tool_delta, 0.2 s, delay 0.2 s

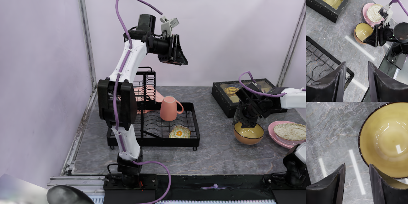R 373 671 856, 0 71 70, 93 26 -26, 36. L 113 401 895, 85 34 40, 51 -40 -76, 30. Camera 790, 0 55 83, 100 0 0

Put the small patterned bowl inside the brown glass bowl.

R492448490496506472501 L500500500500500500499
